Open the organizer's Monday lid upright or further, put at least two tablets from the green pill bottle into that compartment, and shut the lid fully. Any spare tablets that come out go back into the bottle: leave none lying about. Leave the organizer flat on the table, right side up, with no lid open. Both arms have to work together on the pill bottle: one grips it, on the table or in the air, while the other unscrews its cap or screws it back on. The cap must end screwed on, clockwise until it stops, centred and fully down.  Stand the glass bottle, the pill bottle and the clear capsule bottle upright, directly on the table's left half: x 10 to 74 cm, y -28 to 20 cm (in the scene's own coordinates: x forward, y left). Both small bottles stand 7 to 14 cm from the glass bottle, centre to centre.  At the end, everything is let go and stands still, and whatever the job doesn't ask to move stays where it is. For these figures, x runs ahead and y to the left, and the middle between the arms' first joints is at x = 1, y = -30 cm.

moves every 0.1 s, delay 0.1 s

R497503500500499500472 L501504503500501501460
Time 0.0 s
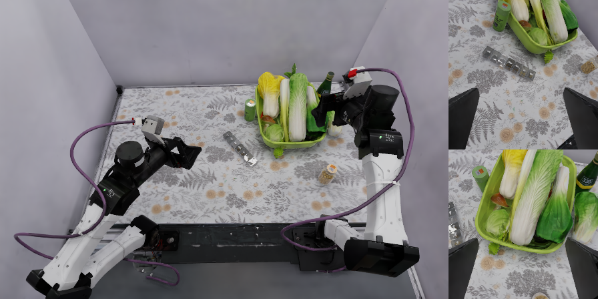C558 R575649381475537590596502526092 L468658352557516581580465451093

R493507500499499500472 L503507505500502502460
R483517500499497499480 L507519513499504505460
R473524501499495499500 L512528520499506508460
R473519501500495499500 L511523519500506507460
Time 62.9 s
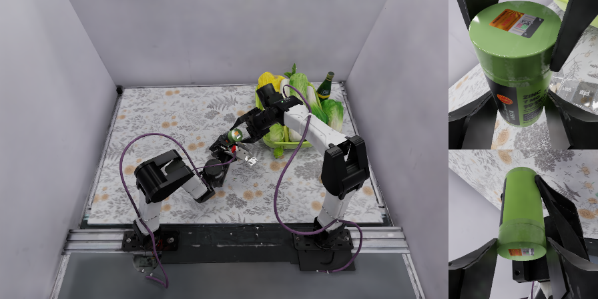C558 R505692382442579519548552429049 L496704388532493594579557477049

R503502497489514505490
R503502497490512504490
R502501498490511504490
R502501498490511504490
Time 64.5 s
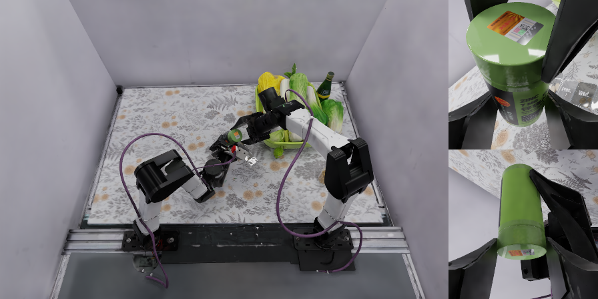C558 R505692381440578518533545417049 L497704388533493594579557477049

hold
hold
R501501500502498499523
R501501500502498499523
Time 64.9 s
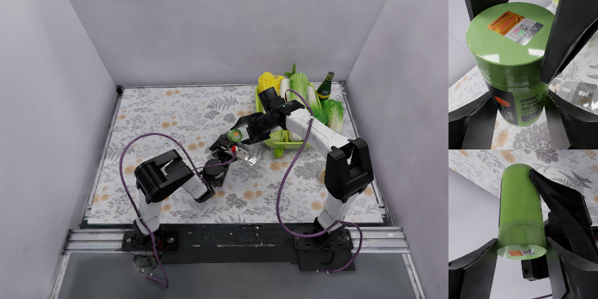C558 R505692381440578518533545417049 L497704388533493594579557477049

R501500501502498499523
R499498503506496499500
R498497505507496500500 L500503500498500497490
R498497506507496500500 L500503500497500497490
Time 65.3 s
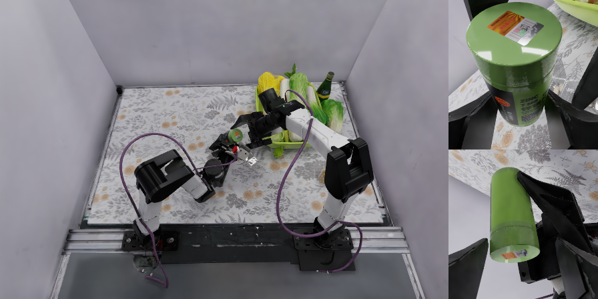C558 R506693379442580515532540414071 L496704388533492594577560478049

R498497506507497500500 L500503500498500497490
R500493505506498501500 L500503499498500497490
R503490503504499501500 L500502500
R511479500 L500502500
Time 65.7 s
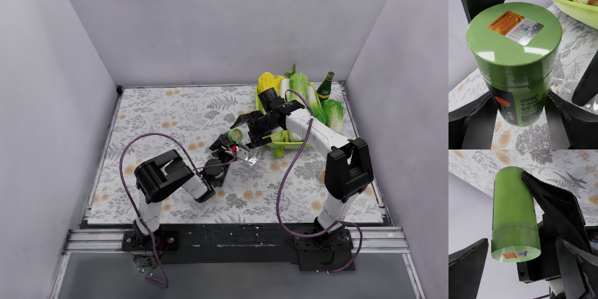C558 R506693380441579517535544417071 L497704388533492594578558478049

R518469496 L500502500
R522464495503499500493
R524464491505496499493
R518473489509491497494 L496501502499500500490
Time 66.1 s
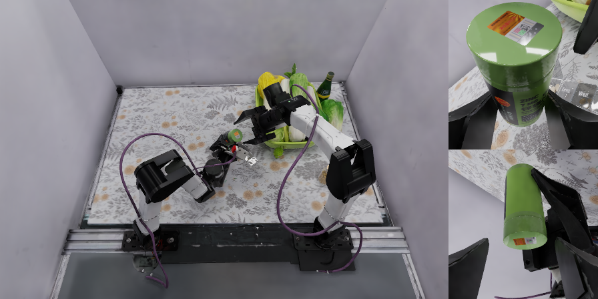C558 R510688382442579520535546418068 L497704388533493594579557477049

R513485489513488496500 L493502505499500499490
R510495490516485494500 L482504513497499495490
R509500492519484493500 L472505520496498491490
R509503494520485493500 L462507527494497488490
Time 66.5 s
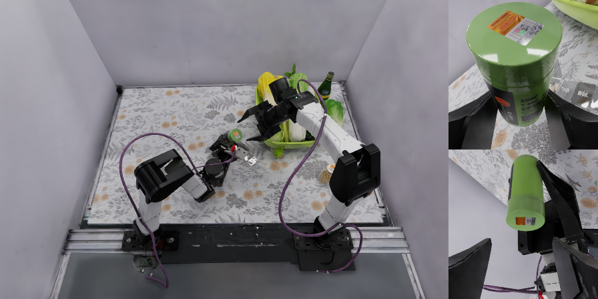C558 R513683381442578523545554429064 L496705389532494594580555476049

R508504495519486493500 L458509528493497487490
R507503497518488494500 L463510523493499487490
R506502498518488494500 L466509522493501486490
R506502498517489495500 L467508522494501486490
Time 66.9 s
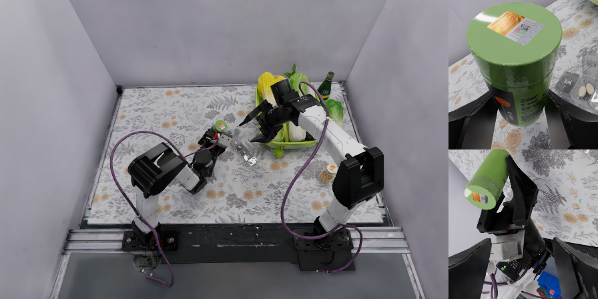C558 R515685380444578528557561445064 L483707399524496597588543480049

R505502498517489495500 L466509523494501486490
R504503499517489495500 L466509523493501486490
R503504499518489494500 L467510524493501485490
R502505498518489494500 L468510525493501485490
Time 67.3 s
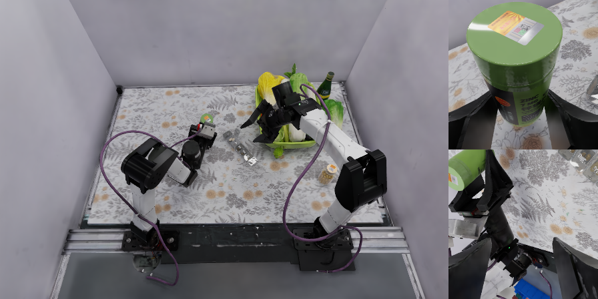C558 R517686381445576533565564460064 L471710407520498598594530481049

R500506498518488493500 L469509527494501485490
R498507498518488493500 L469510528494501485490
R497507499518488494500 L472513526493501486490
R497510499520488493500 L473519524492501487490
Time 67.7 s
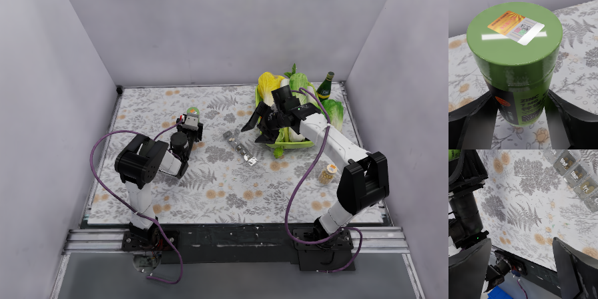C558 R518689381446575538573564477064 L459711416517500599598515483049

R497511499522487492500 L475522522493502487490
R497511500525485491500 L483529516494502490490
R496510501526484490500 L489534509496502493490
R497509503527485490500 L497532503498503497490
